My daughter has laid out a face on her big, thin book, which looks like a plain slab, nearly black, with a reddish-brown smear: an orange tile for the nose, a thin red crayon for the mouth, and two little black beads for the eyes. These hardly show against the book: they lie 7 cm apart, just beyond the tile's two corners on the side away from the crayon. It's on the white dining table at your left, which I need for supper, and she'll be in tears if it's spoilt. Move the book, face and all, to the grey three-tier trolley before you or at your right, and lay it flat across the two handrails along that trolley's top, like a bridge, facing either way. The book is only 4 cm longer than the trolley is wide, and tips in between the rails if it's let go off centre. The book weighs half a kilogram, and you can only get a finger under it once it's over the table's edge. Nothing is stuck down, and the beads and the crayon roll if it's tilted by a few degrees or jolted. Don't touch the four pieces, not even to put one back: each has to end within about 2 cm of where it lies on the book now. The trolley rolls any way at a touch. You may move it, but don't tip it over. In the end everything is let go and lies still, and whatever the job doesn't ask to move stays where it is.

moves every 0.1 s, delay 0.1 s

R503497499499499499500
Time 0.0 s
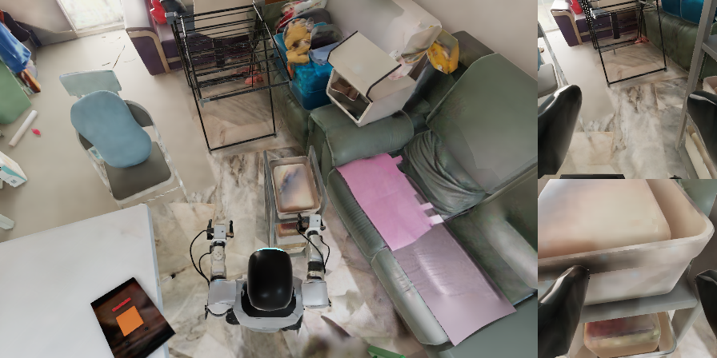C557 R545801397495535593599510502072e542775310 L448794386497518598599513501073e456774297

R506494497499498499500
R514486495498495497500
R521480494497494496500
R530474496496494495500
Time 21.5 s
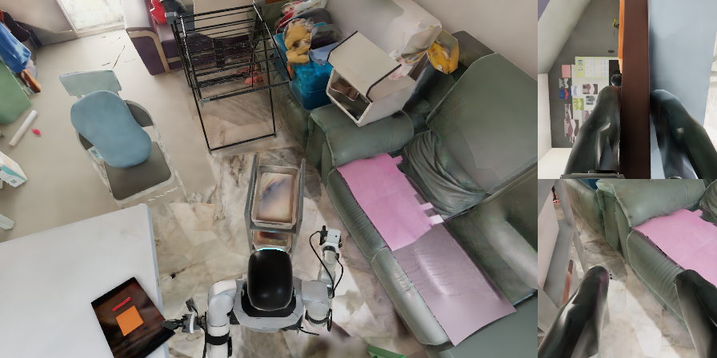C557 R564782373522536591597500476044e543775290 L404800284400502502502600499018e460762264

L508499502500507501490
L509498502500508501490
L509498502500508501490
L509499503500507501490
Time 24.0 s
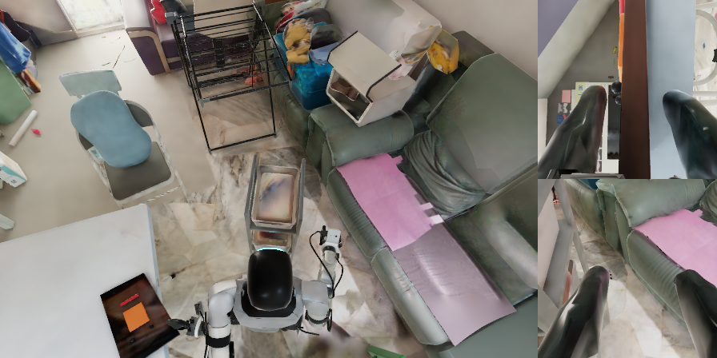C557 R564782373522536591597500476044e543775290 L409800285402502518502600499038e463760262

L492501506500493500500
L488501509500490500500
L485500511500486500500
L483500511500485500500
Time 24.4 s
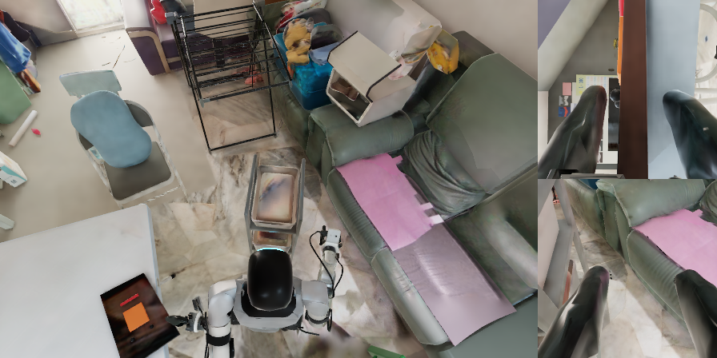C557 R564782373522536591597500476044e543775290 L406800289400501509501600500038e462763265

L483500510499485500500
L484500509499486500500
L488499505499489500496
L491499502499492500500
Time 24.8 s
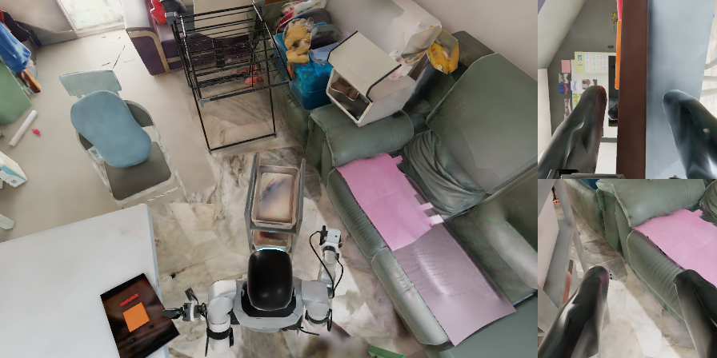C557 R564782373522536591597500476044e543775290 L401800293400502493502600500038e460768272

L494499501499496500500
L496500501
L497500501501499500465
L498500502501500500466
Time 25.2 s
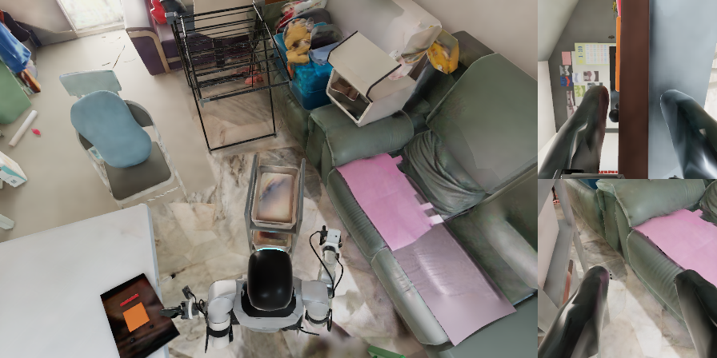C557 R564782373522536591597500476044e543775290 L400800293401501490501600498020e459769274

L498499502501500500479
L499501502501500500483
L499500502501500500483
L499500502501500500483
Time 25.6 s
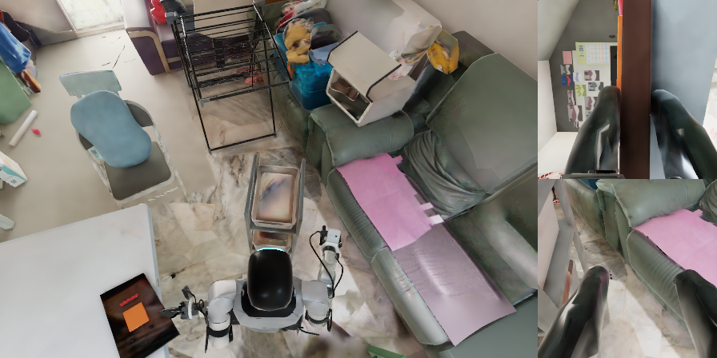C557 R564782373522536591597500476044e543775290 L400800293401501489501600498018e459769274

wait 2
L500498501500500501490
L500497501500500502490
L500495501
L500493501500500503490
L500493501
L500492501500500503490
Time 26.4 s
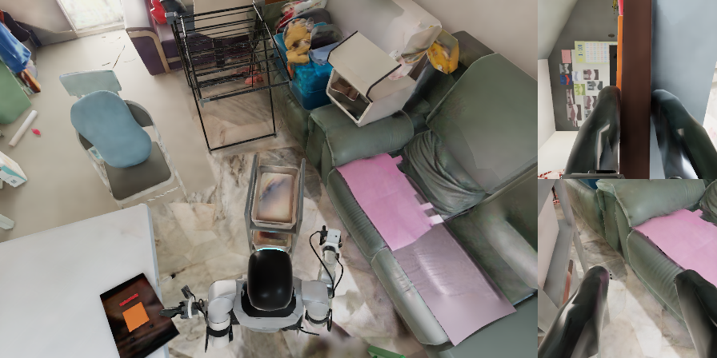C557 R564782373522536591597500476044e543775290 L400800293401501489502600499018e459769274

L500492500500501503490
L500493500500501503490
L500494500499501504490
L500494500499501504490
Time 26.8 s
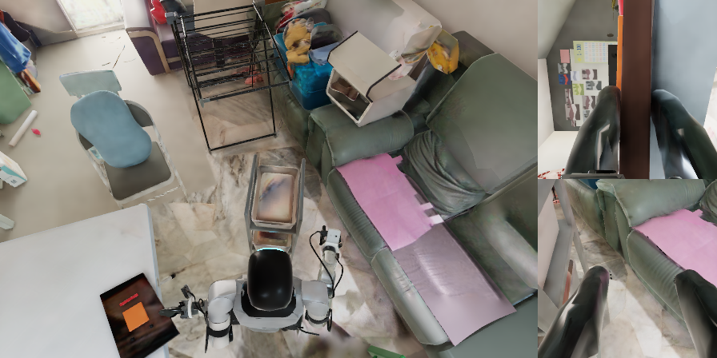C557 R564782373522536591597500476044e543775290 L400800293401502489502600500018e459769274

L500494500499500504490
L500494501499500504490
L500494501499500503490
L499494500499501503490
